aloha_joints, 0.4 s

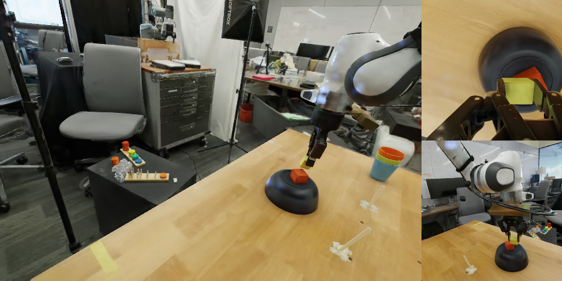R joints -37 33 21 -112 -20 143 -28, 599 -173 132, 2 -1 -100, -42 91 -2, 34. Camera 430 436 440, 63 -63 -45, -67 -74 9
[-0.638, 0.567, 0.366, -1.947, -0.345, 2.494, -0.497, 0.40]

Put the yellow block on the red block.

[-0.619, 0.548, 0.388, -1.925, -0.313, 2.425, -0.480, 0.00]
